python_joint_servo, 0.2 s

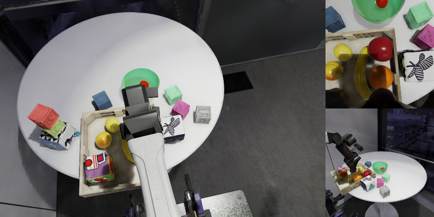R joints 0 102 96 -58 3 10, 394 1 146, 44 -4 -89, -17 -99 -4, 44. Camera 150 1 766, 47 -12 -88, -25 -97 0
arm.servo_j([0.004, 1.776, 1.677, -1.010, 0.046, 0.168])
arm.gripper.move(0.044)

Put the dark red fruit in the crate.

arm.servo_j([0.053, 1.708, 1.582, -1.011, 0.012, 0.143])
arm.gripper.move(0.037)
